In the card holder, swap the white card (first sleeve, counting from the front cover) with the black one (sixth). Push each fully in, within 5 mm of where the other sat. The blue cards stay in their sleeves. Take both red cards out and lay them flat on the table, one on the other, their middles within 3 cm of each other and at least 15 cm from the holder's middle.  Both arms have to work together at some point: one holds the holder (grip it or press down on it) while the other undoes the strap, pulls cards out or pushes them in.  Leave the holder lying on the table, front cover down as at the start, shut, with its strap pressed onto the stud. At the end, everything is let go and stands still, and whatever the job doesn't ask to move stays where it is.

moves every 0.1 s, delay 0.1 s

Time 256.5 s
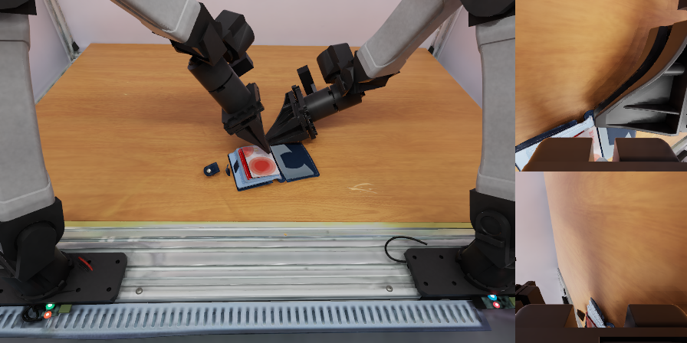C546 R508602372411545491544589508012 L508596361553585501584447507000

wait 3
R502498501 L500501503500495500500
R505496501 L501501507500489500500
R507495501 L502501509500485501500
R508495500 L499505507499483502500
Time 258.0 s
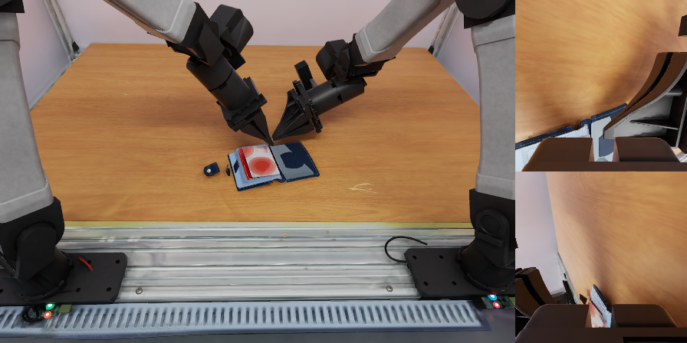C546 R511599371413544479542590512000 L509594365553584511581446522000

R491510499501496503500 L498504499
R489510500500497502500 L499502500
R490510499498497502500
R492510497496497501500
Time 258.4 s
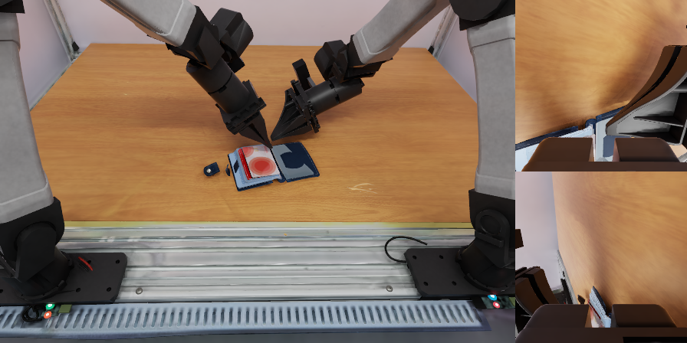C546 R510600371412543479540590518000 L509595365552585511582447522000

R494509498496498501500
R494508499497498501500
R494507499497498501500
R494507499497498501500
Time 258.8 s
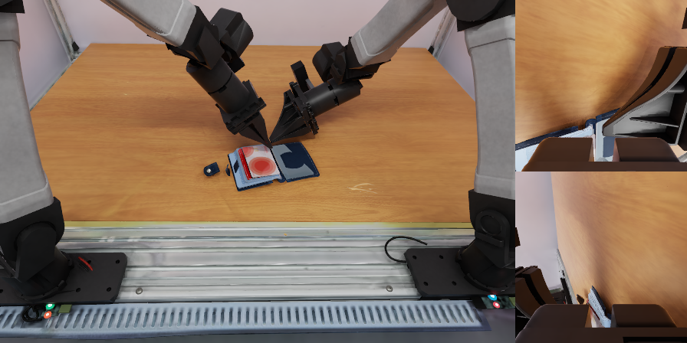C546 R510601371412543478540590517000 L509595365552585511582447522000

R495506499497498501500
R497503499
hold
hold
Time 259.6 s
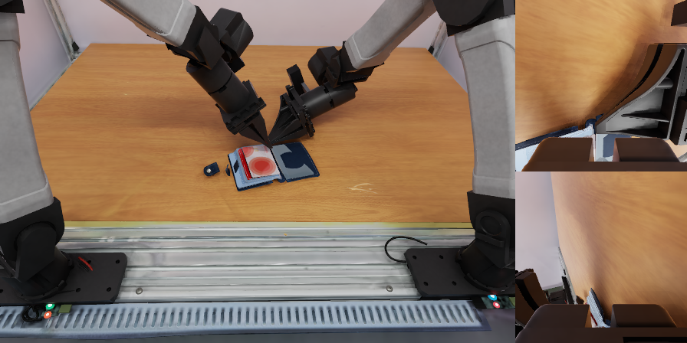C546 R508602371412541475538591516000 L509595365552585511582447522000

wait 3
R499501500 L501503500
L501505500
L501507500
L500510498
L499510497
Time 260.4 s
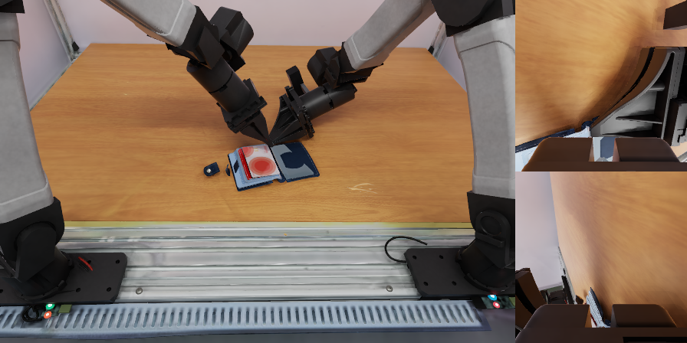C546 R508602371413541475538591515000 L509595366553584512581446521000

L498510496497500502500
L498512495497500502500
L498514496497500502500
L498516495
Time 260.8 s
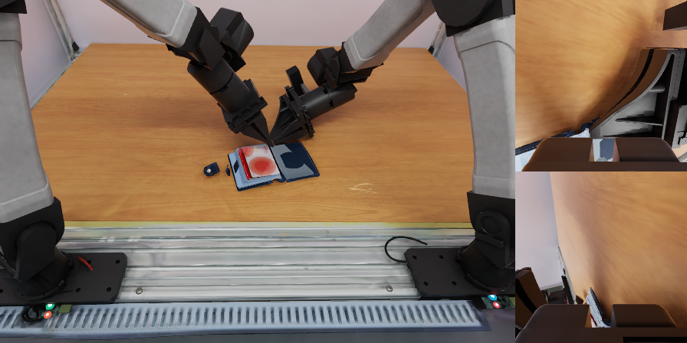C546 R508602371413541475538591515000 L509596366553584512581445521000

L497516495
L497516494497500502500
L497516495
L497514495
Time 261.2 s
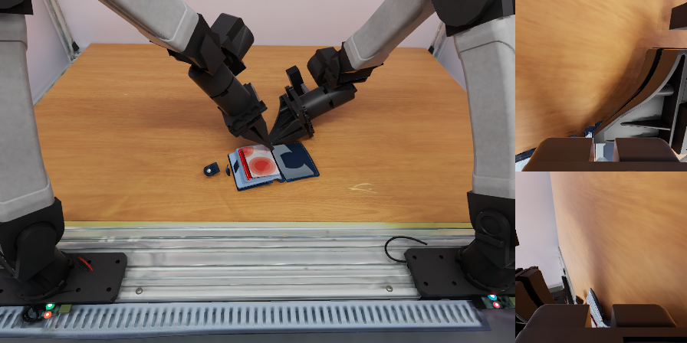C546 R508602371412541475538591515000 L510598366553584512581445521000

L497512495
L498510495
L498509495
L498509496
L498509496
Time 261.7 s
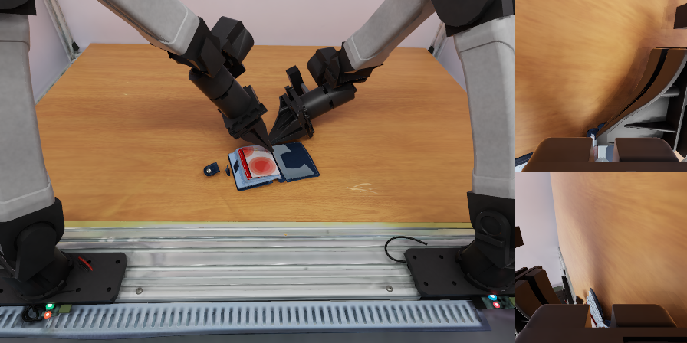C546 R508602371412541475538591515000 L509599366553584512581446521000

L498508496
L497508496
L497507496
L497507496
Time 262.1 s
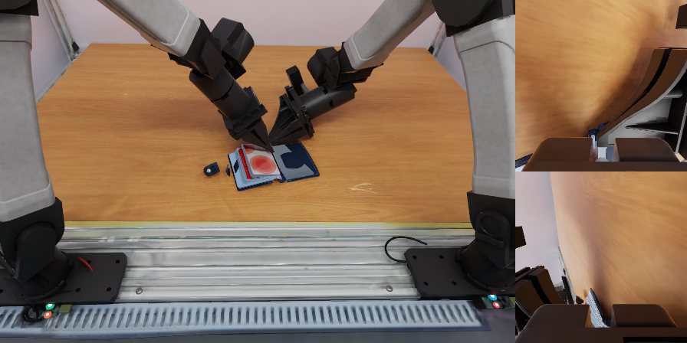C546 R508602371412541475538591515000 L510599366553584512581446522000

L498505497
L498503498
L498503498
L498503498
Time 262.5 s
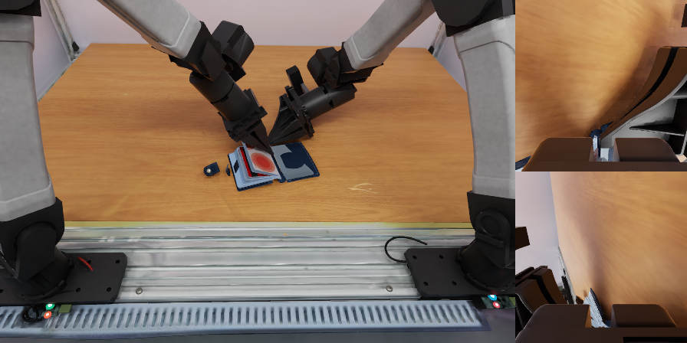C546 R508602371412541475538591515000 L509600365553584511581446522000

L498502498
L498502498
L498502498
L498502498
L498502498
L498502498
L498502498
L499502498
L499502498
L499502499
L499501499
hold
L500495499
L500490500
L498483501
L497476503
R503500501 L497477508503500497500
R505499502 L499477513506500496500
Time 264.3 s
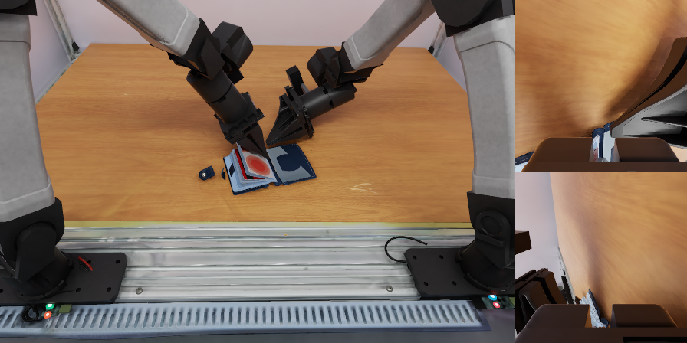C546 R508602371412541475539591515000 L507601362549587506584451525000

R505499502 L498479514507500495500
R503499502 L496479514507500495500
R503499503 L497482514506499495500
R503498503 L499484515506499495500
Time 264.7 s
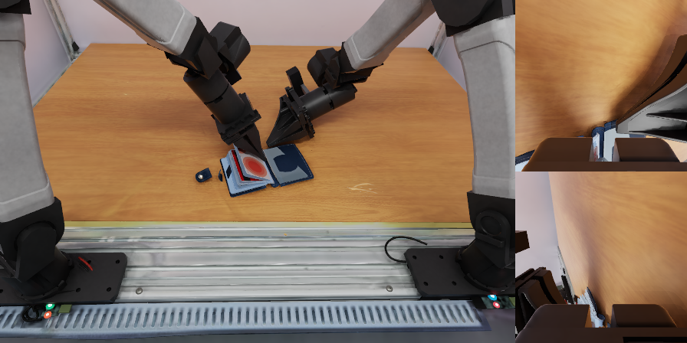C546 R508603370413542474539591515000 L505600361549587505584452524000

R503499503 L500486516506499495500
R502499503 L500489516506499496500
R502499503 L501491516506499496500
R502499502 L501493515506499496500
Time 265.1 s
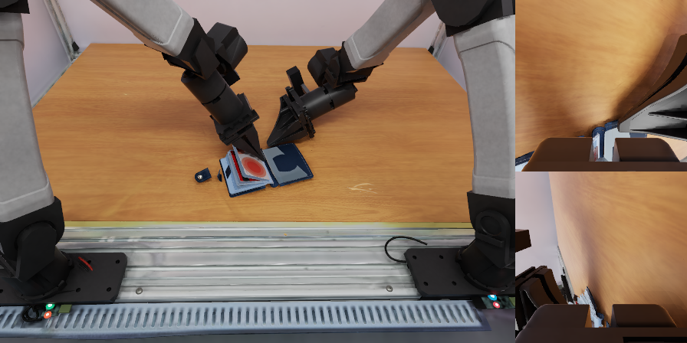C546 R508603370413542474539591515000 L505600361550586505583450524000

L501495515506499497500
L500497515505499497500
L501496515505499498500
L502496516505498498500
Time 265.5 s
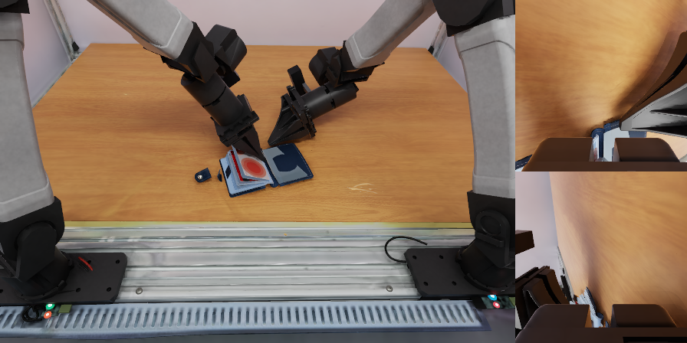C546 R509603371413542475539591516000 L506601361552585506583448523000

L503496516505498498500
L505495516504498499500
L505495516504498499500
L507494517505498499500
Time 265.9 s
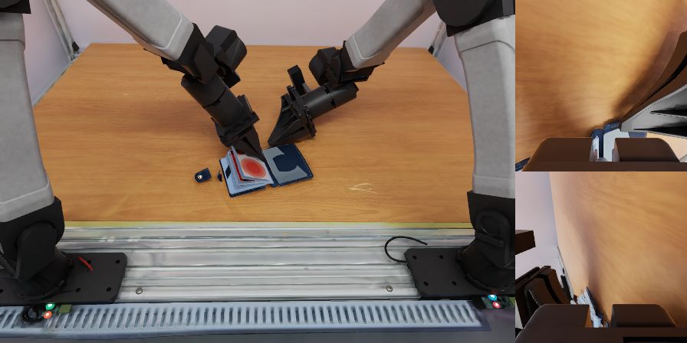C546 R509603371413542475539591516000 L506601361552585506582448522000

L506494518505498499500
L505494519505497499500
L505493519505497499500
L505493518505497499500
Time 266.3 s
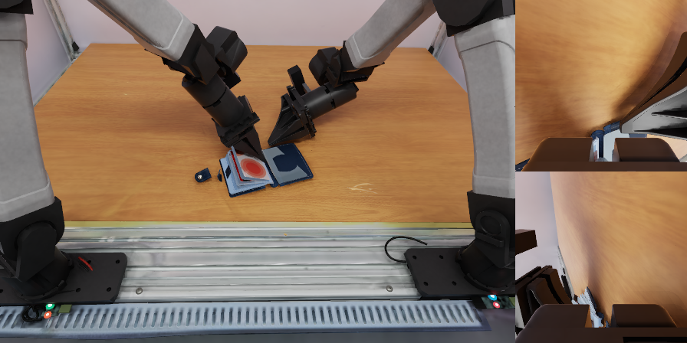C546 R509602371413541474538591516000 L506601361552585505582448523000

L505493519505497499500
L504493519505497499500
L504492517505497499500
L504491514505498498500
L505491512504499498500
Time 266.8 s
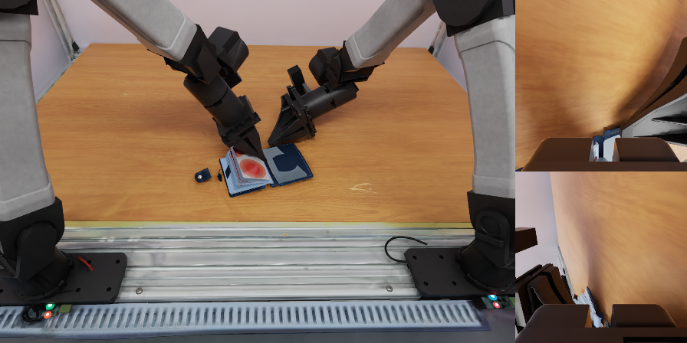C546 R509602371413541474538591516000 L506602362551586507583449523000

L505490508503500497500
L505491505501500496500
L505492501500501496500
L504492500500501496500
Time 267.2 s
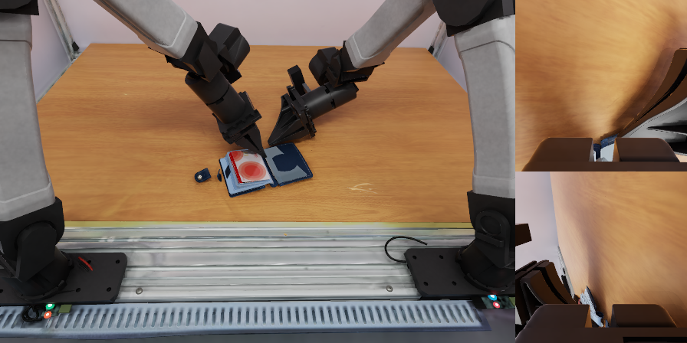C546 R509602371413541474538591516000 L506602365549586511583450522000

L504493499499501496500
L503494499499501497500
L502495499
L502496499
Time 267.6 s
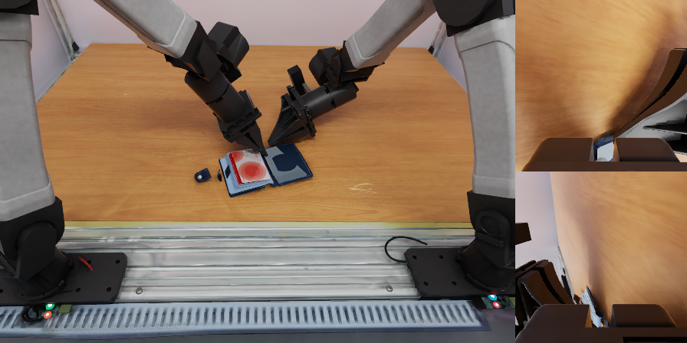C546 R509602371413541474538591516000 L507601365551585510582448522000

L501497499
L500498500
L500498500
L500498500
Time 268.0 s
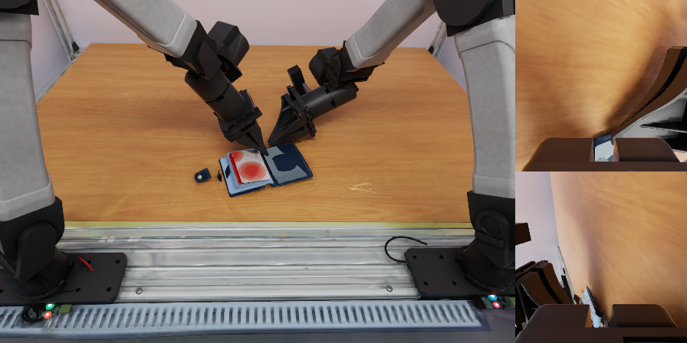C546 R509602371413541474538591516000 L507601365552585509582447522000

hold
L500498500
hold
hold
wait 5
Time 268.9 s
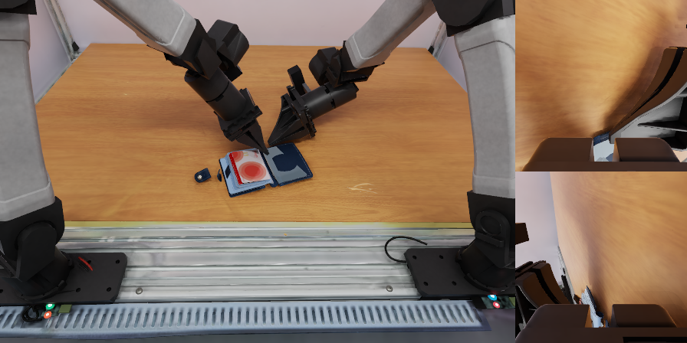C546 R509602371413541474538591516000 L507600365552585510582447522000

R501496500501500498500 L501497500
R503492500501500496500 L503494500
R504489502503500495500 L505491501
R503486505507500494500 L506489501
R503485505510500490514 L503486497
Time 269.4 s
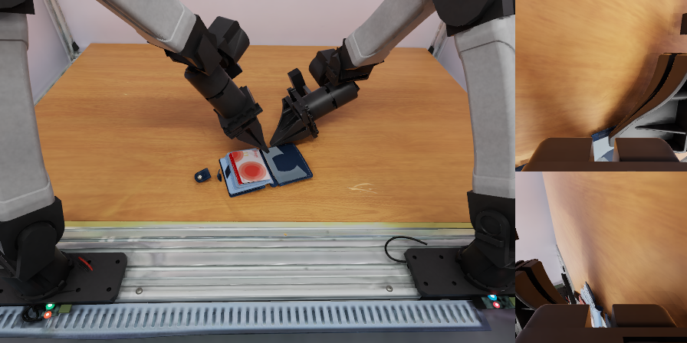C546 R510602369415544472543590510000 L507598365552585509582447522000

R504483504513500485509 L500483493
R503482504515499482514 L499481491
R502483503516498480500 L499481490
R502486501515498481513 L489488488501500503500
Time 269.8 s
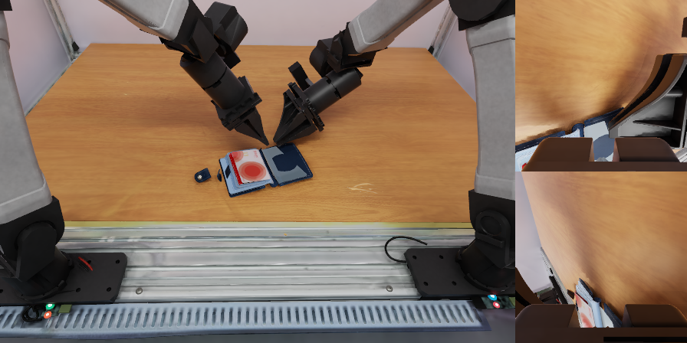C546 R512599368422557473556582512012 L507592364553584510581447523000

R503489502514498482508 L482495487500500504500
R504490503513499485505 L479502487499500505500
R502490505511499490500 L482510488498501506500
R502489504510500492507 L481514489498501506500
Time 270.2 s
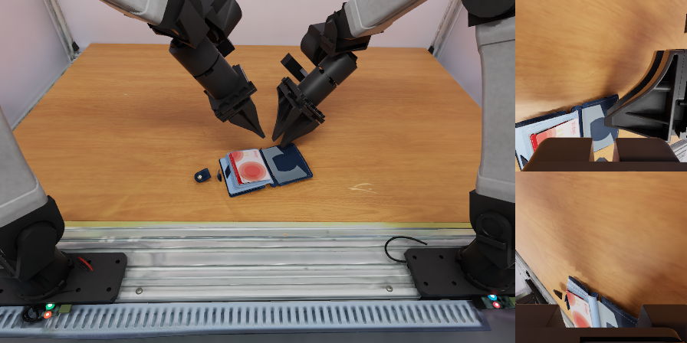C546 R513598367434571475569570519023 L504586361552585511582447523000

R501487504509500492507 L480513490499501506500
R500486503508500493505 L480512490499501506500
R499485504509500494500 L482511492499501505500
R499485504508500495500 L483511492499501505500
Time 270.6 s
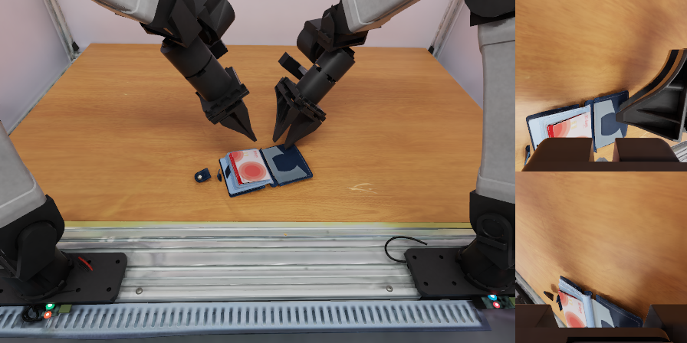C546 R515598367441577477574564522029 L500586359550586510583449523000

R499485503508500495500 L483512491498502505500
R499485503508500496500 L484512490499502505500
R498484503507500496500 L485512491499502505500
R498484503507500498500 L487512492499501504500
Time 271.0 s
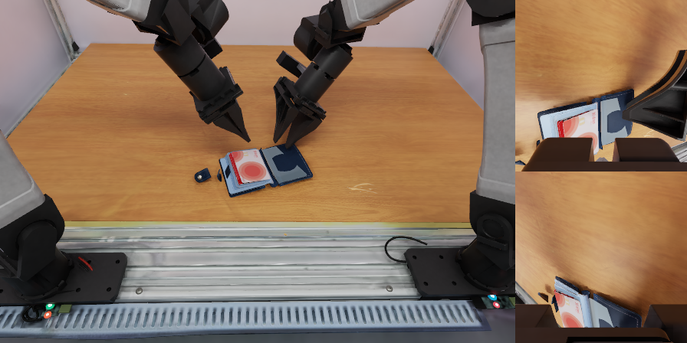C546 R515598366445580478577559523029 L498586358548587510584451523000

R497485504507500499500 L489512494499501504500
R498485504506500500500 L491512494499501504500
R497486504506500501500 L492512494499501504500
R497485503506500501500 L492512494499501503500
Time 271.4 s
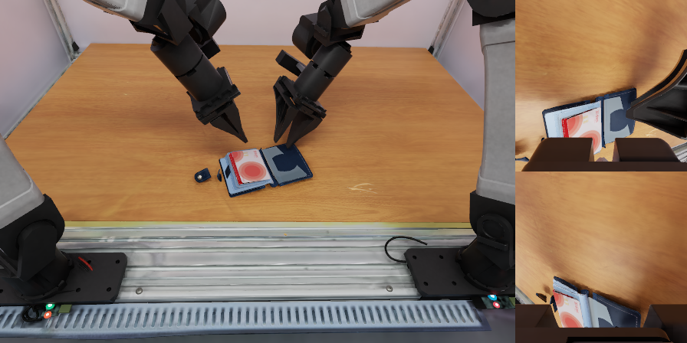C546 R515597366447582479579557524029 L497586357547587510584452523000

R497487503505500501500 L492512494498501503500
R498493502503500500500 L494510496499501503500
L496506499
L498505499
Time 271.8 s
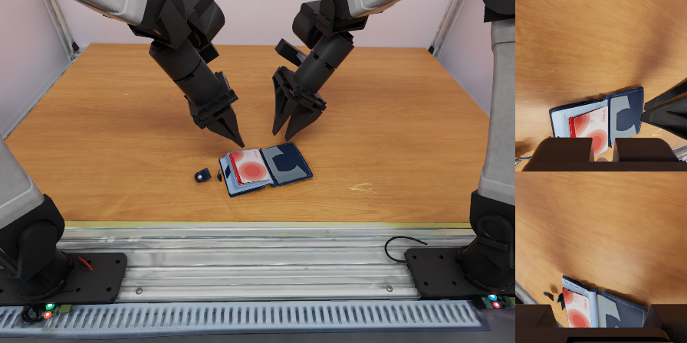C546 R514594367446582483578557526029 L495588356546588509585453523000

L499504499
L499503499
L500502500
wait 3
R495504502501499496496 L495506502500500498500
R491508505502499491500 L490511503500500497500
